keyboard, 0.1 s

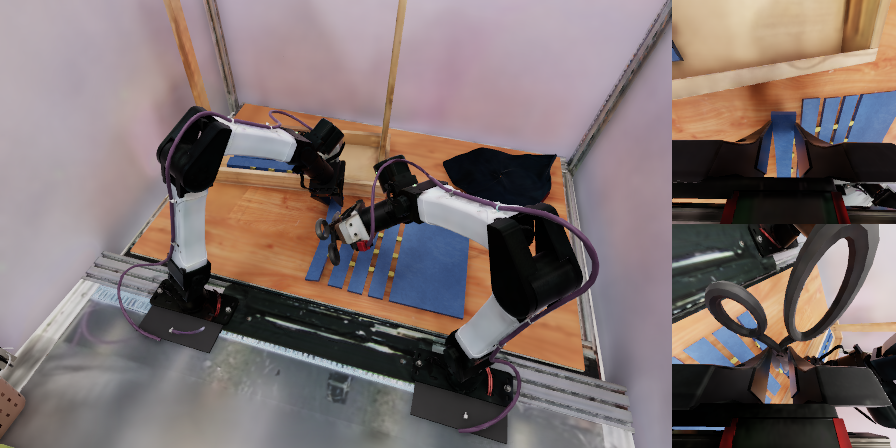R -5 670 535, -87 49 -6, -43 -69 59, 25. L -4 765 719, 37 86 34, 92 -29 -27, 36. Camera 810, 0 77 64, 100 0 0

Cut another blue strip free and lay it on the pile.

R> d4 r5 s2 x25 L> x16
